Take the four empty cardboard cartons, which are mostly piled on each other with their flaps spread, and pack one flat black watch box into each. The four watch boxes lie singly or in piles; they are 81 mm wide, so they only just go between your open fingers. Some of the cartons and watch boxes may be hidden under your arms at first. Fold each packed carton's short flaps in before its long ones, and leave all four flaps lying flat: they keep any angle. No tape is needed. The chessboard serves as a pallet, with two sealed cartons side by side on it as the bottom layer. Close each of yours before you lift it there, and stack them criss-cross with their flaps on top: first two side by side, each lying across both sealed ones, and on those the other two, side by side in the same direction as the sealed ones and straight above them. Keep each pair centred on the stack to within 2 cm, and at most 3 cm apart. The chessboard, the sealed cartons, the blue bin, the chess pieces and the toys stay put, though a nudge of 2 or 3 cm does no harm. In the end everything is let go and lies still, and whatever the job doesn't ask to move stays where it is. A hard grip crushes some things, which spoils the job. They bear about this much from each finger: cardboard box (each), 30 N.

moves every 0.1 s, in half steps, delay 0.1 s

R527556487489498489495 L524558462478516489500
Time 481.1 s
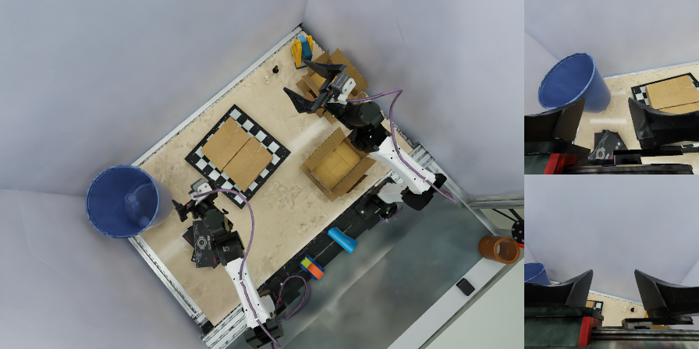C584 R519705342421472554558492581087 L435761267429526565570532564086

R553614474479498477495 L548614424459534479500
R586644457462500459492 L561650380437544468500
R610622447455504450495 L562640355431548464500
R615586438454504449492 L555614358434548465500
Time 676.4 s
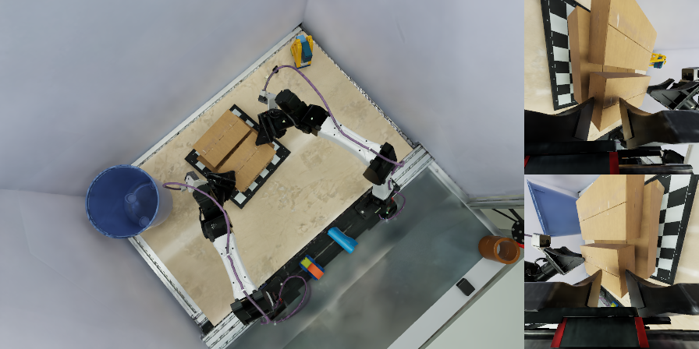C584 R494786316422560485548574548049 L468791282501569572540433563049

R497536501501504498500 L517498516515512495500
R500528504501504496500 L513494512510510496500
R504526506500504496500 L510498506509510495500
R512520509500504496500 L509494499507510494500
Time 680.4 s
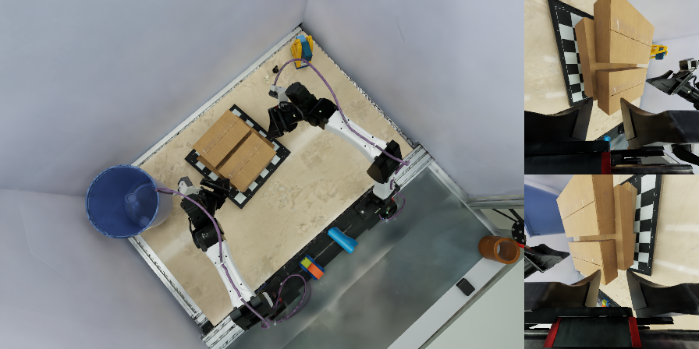C584 R509790324427568492553564555056 L461787272504569573554437556056

R655408500596482497524 L477436370496552587523
R632422477579482497513 L495436388499548573512
R582448483547488501513 L497454421501530546513
R546472493521494502505 L494470446501512524506
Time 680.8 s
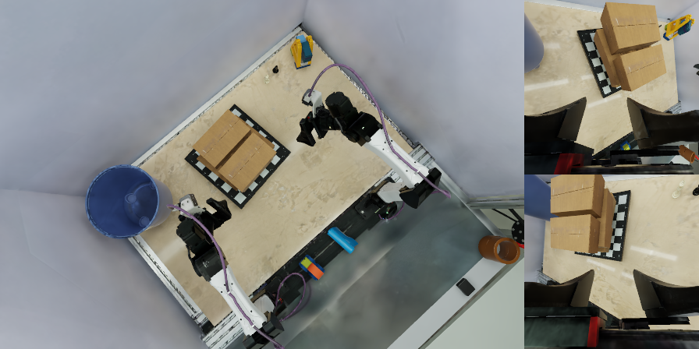C584 R533776322427566515549535580082 L456777255493568573584465541081

R519490506506498502500 L496488468501506509500
R507502503 L504498480
R501502496 L508498486
R500500494 L511498489
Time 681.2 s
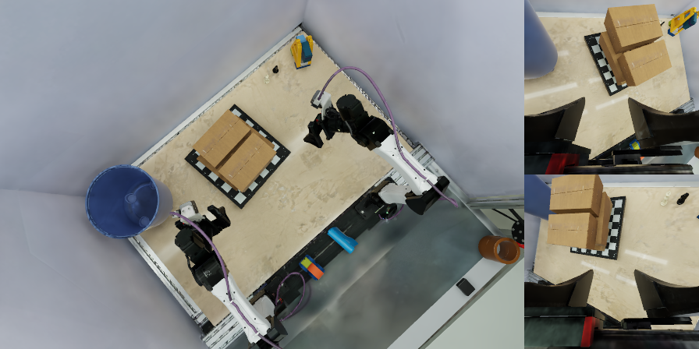C584 R538774322426565519548531582085 L454775251489567574587471539086

R500498494 L511498489
R500500496 L511498489
L511496489
L507494492
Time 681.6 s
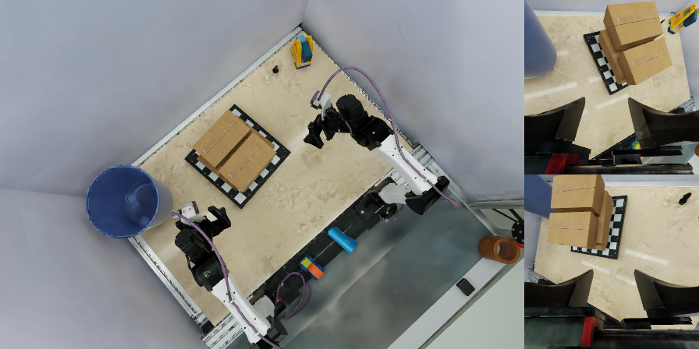C584 R537774322426565518547531583085 L455775250491567574588471538086

L506494496
hold
hold
L499504502
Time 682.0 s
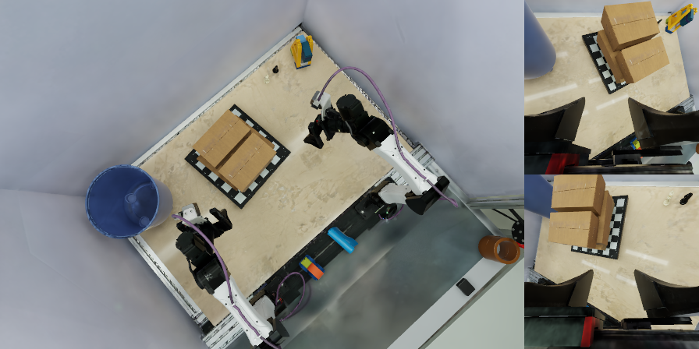C584 R537774321426564518547531583085 L456774249491566575588471537086

hold
hold
hold
hold
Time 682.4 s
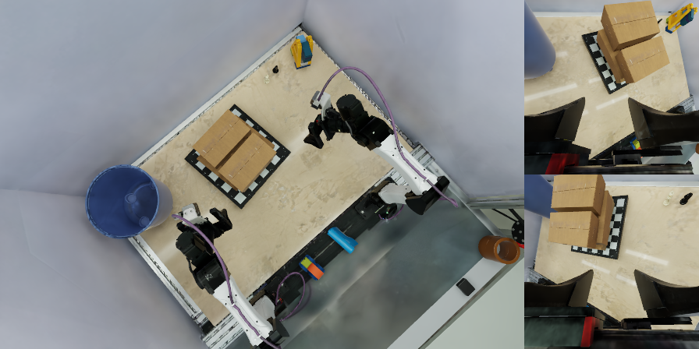C584 R537774321426564518547531583085 L456774249491566574588470537086

hold
hold
hold
hold
